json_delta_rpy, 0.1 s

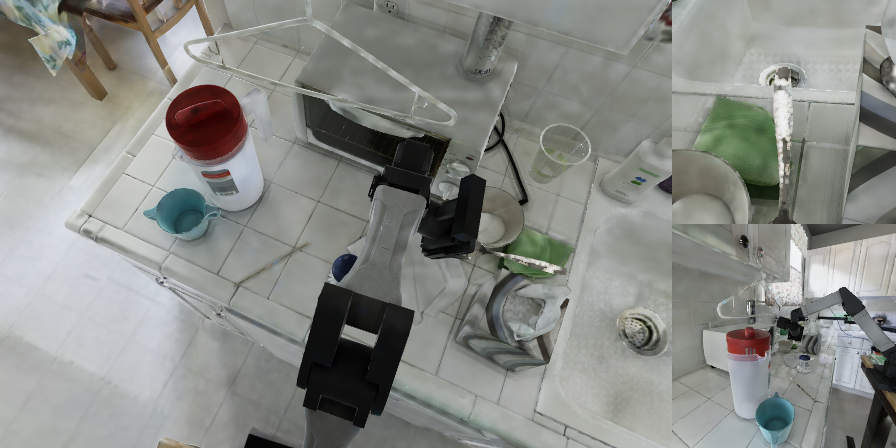R 476 -154 92, 6 -88 -48, -100 -2 -9, 38. Camera 155 -15 800, 39 11 -91, 26 -96 -1

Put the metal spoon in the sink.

{"arm": {"position": {"x": -2.9, "y": 0.5, "z": 0.3}, "rotation": {"roll": 0.4, "pitch": 2.2, "yaw": 4.2}, "grip": 0.47}}
